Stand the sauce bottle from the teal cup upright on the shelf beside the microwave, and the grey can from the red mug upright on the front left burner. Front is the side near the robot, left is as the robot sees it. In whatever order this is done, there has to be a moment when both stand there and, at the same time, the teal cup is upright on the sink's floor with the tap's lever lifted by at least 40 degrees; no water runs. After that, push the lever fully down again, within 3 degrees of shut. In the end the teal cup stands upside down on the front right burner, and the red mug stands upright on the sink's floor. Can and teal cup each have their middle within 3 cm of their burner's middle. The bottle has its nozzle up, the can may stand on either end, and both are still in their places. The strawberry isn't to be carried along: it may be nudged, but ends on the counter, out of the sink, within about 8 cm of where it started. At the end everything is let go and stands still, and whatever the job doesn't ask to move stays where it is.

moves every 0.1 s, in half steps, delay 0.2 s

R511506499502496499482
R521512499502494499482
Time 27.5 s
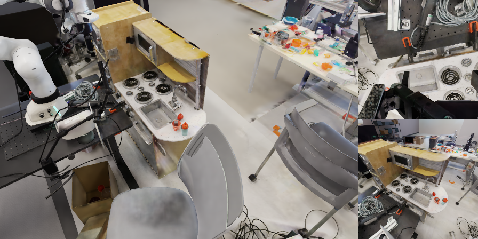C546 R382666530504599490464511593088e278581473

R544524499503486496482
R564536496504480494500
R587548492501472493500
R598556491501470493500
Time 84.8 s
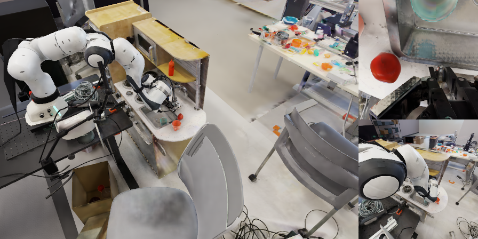C546 R485777540543589516440515578021e400642505

R492464497500500500490
R492452497501500497490
R496444500
R499438503503502496490
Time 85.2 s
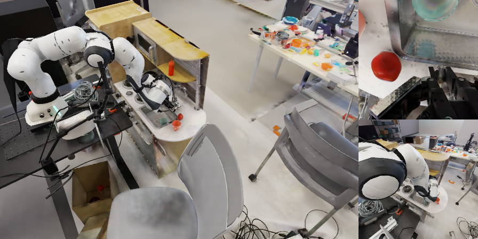C546 R485776540543589515439516577021e400640504

R503440507
R507444510
R506456508
R506466508
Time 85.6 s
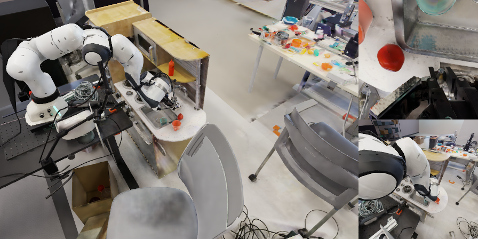C546 R485770540544588516439516577021e400636503

R503474507
R503478505
R503478505
R503478505
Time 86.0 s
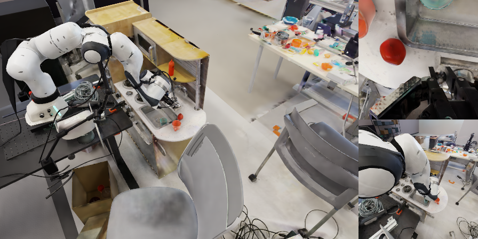C546 R485769540544588516439517577021e399634503

R503478505
R503480505
R500486504
R499490503
R498492501
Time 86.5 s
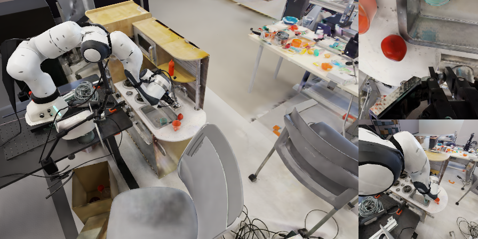C546 R486767540545588516439518577021e399633503

R498492501
R496492502
R492510497
R487528495502504504490
R486538493503504505490
R486546493503504505490
R487556495503504505490
R488564494501504506490
R489574496502504508490
R493582499502502508490
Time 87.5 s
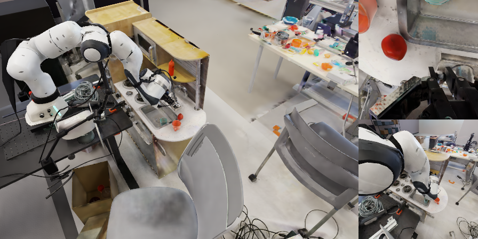C546 R486767540545588516439517577021e399633504

R495586498501500506490
R496586502
R499584503
R502582504
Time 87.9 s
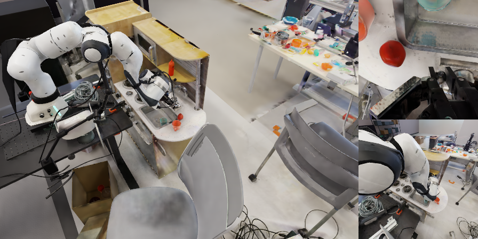C546 R485770539543589515440516579021e399635504

R503580505
R503578507
R503578507
R503578507
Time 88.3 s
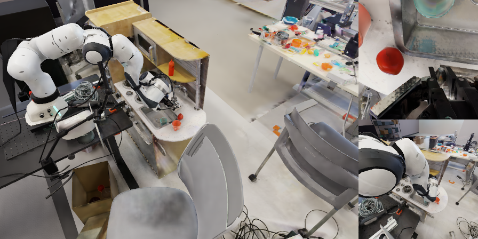C546 R484773539543589515440516578021e400638504

R503578505
R503578505
R503578505
R500580504
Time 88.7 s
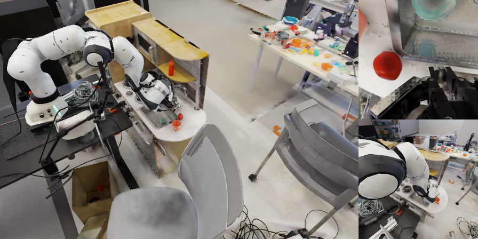C546 R485776540543589515440516578021e400640504

R499580503
R499582503
R499582503
R499582503
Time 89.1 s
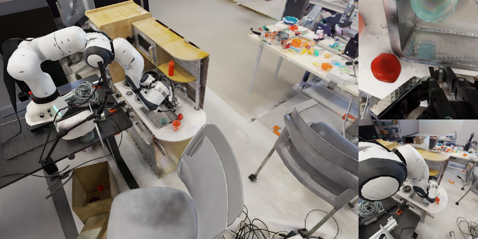C546 R485777540543589515440516578021e400641504

R499568503
R499552503
R499540503
R499530503
R499530503
R497530504
R497530504
R497530504
R497530504
R499530503
R499530503
R497530504
R497516504501498502540
R497502504501498502540
R491488500501498502540
R487476495501500502540
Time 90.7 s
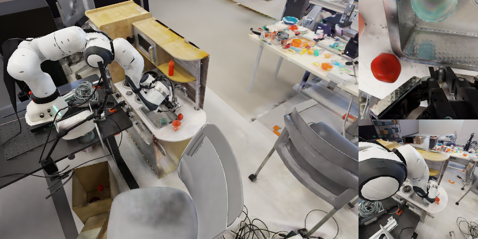C546 R485777540543589515440516578029e400640504

R473462484501508502532
R462450476501514502521
R453468467501538502509
R447488459500560504500
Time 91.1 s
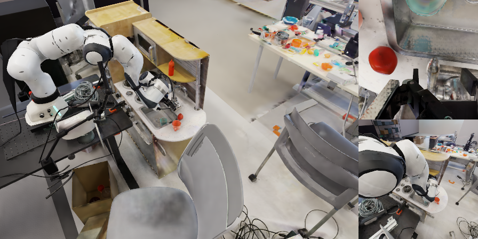C546 R482771542542589516440514579072e399635504

R445514460502578504500
R445530464504590503500
R449536467504596500500
R456536468507598497500
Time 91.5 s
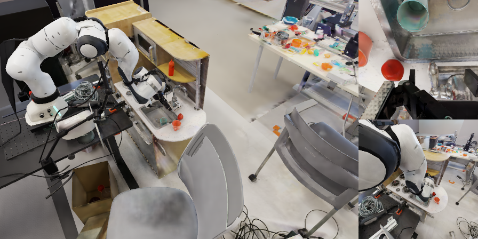C546 R476769538543590506463512592073e397625502

R463532469506600490500
R470528470505600487500
R476522474501600479500
R482518475499600474500
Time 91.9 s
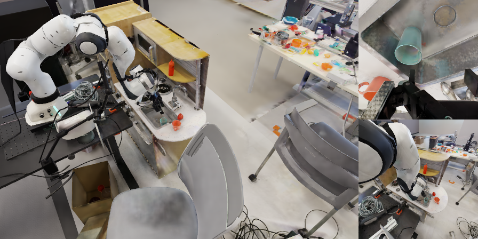C546 R467774534542589485516509598073e396622505

R488514479493596468500
R494512483492590464500
R503512488491576467500
R509516491491562471500
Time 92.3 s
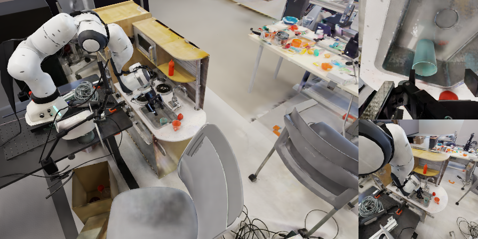C546 R463773531541583462560507580073e395622511

R517522494492546477500
R522530496494534483500
R523536498498522487500
R523540498501516493500
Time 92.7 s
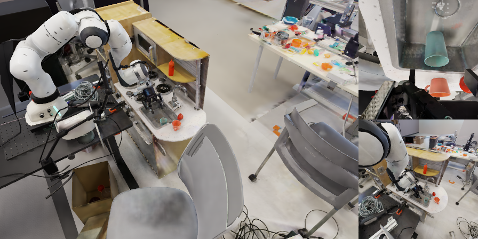C546 R461770530540575447578503563073e393622517

R521540499502512495500
R521538499502510495500
R521536501502510495500
R521536501503508496500
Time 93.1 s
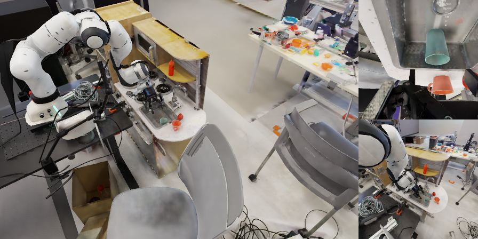C546 R462771529540574446580502560073e394624518

R520530504501506497500
R518518505
R515506504
R509496505
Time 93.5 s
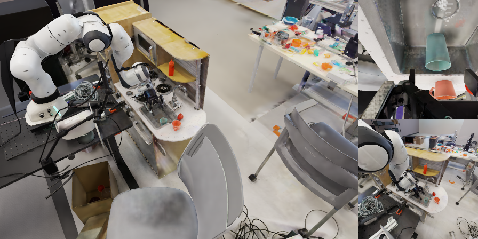C546 R463776529539574444582501558073e395628519

R504492505
R499490503
R497492499
R496492497
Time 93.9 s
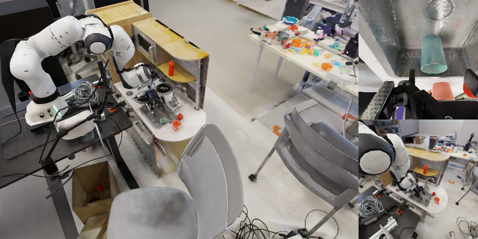C546 R465776530539574444582500557073e395630519

R496492495
R496494495
R496494497
R496494497
R496494497
R496494497
R496494497
R496494497
R496496497
hold
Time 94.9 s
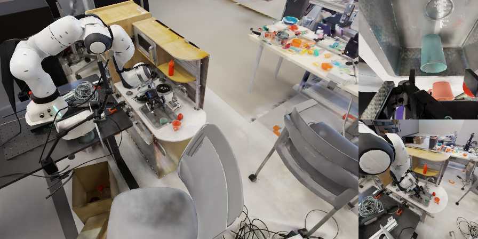C546 R464776530539573444582500557073e395630519

hold
hold
hold
hold
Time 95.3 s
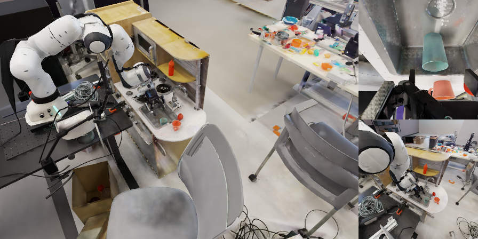C546 R464775529539573444582500557073e395629518

R514512496
R526524490
R534540479
R541556470
R542570471
R541576474
R538574482
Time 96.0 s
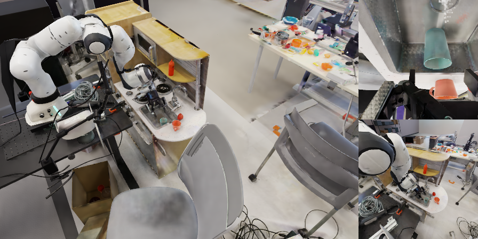C546 R466777524538573443582501557073e396631517

R539566488
R535554494
R533546500
R521538501503496496500
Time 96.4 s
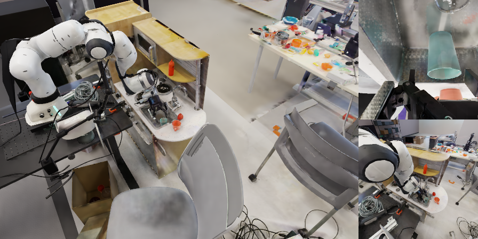C546 R468783520536574443583502555073e397636516

R510532502503496496500
R508528503503496496500
R511526504503496496500
R511526504503496496500
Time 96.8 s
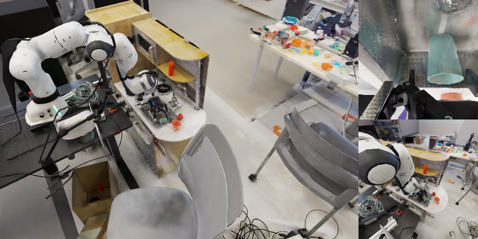C546 R469785520536574443583502555073e398638516

R511526504503496496500
R511526504503496496500
R511526504503496496500
R512522503
R512518503
R511510504
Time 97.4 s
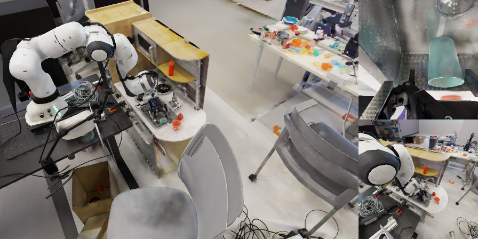C546 R469787520537574444582502557073e398639516

R509504505
R504500505
R502496504
R499496503
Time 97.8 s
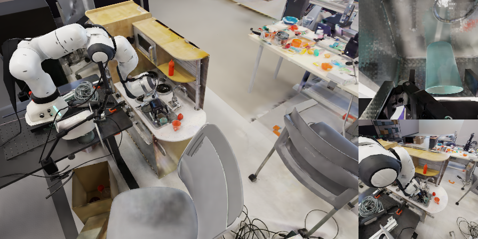C546 R470788520538574445582500557073e398641516

R496496502
R496496502
R496496502
R496496502
R497496499
R497496499
R496496497
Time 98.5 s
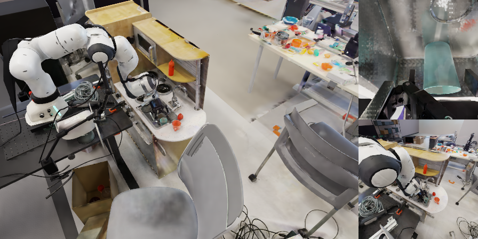C546 R470788521538574445582500557073e398641516

R496496497
R496496497
R496496497
R496496497
R496496497
R496496497500500500460
R496496497500500500460
R499496498500500500460
R499494498499500498460
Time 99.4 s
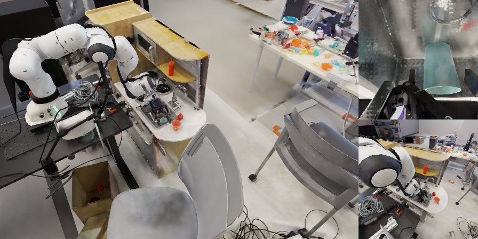C546 R470789521538574445582500557058e398641516

R502494499500500500460
R499496498500500500460
R502498499498498501460
hold
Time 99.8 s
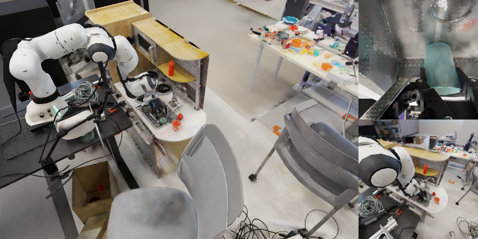C546 R470788521538574445583500556046e398641516

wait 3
R495486503495490504490
R489472505492484511490
R487450510485468520490
R487430515480458527490
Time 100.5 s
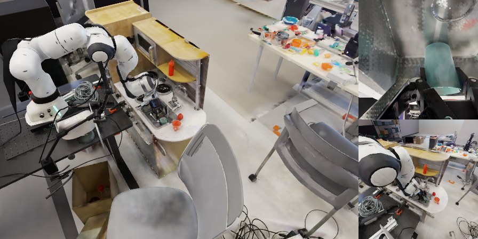C546 R470787521539574445581502559046e397639516

R484412523472440538490
R480400532464428546490
R469406541459418553490
R461416549456412556490
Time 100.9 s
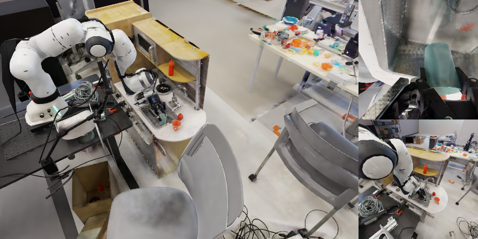C546 R469777524541573445561523576046e395631518

R447438556454408557490
R438458560452406558490
R433474563450406557490
R432482566449406555490
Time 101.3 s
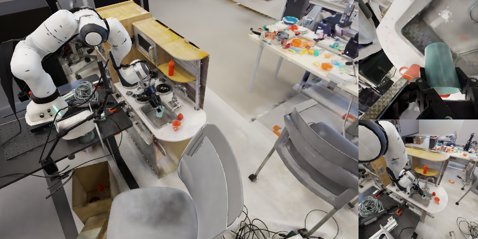C546 R463766531545572448512553584046e391620521

R433486569448406554490
R436486570448406554490
R440488570445408553490
R443488571445408553490
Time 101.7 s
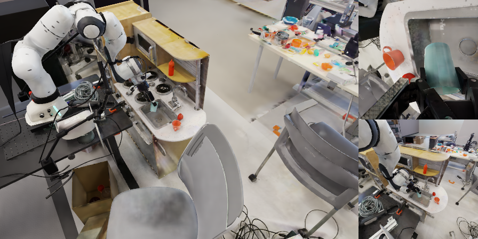C546 R454764539549572450464569564046e388615525

R447488574444408551490
R449490575444408551490
R450494577442410550490
R453496578442410550490
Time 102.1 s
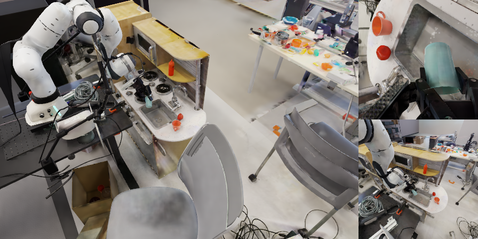C546 R444764550553572455423563510046e384613531

R454500580441412548490
R451504579441414548490
R454510575442420545490
R457518572443426543490
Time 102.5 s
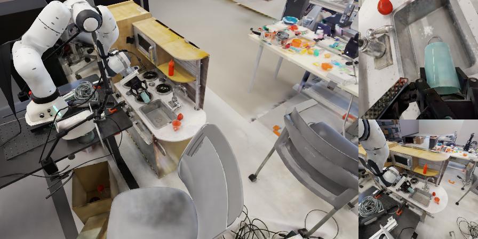C546 R437764561556572460419538455046e381612535

R466528558455442535490
R474538548463456529490
R486550536476472520490
R495558527485484514490
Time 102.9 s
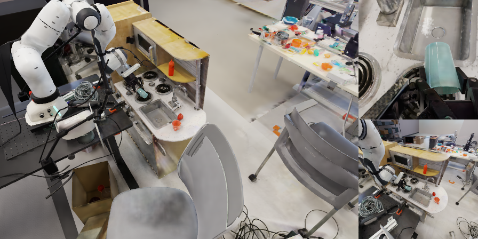C546 R431764569558572462436512425046e378613538

R501558521491494509490
R506552522494500505490
R509542520
R510532522
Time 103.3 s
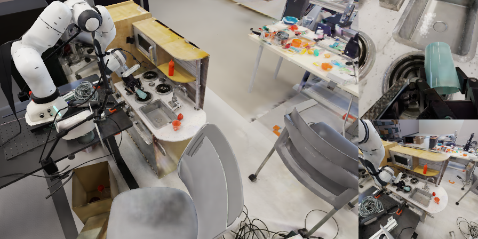C546 R428769570557573462443502418046e379616540

R509524520
R509520520
R509520518
R508520516
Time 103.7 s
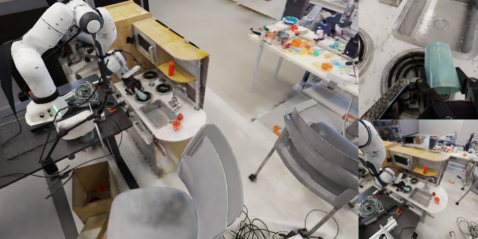C546 R428770571557573462443501418046e379618541

R507520514
R504516514
R502510510
R503502505
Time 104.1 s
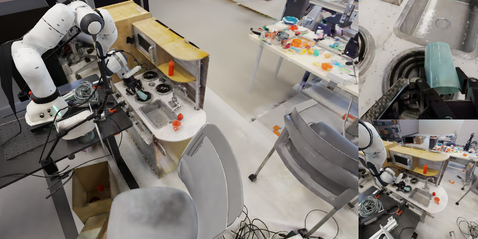C546 R429772572557573461443500418046e380620542

hold
hold
R496500497
R496500497
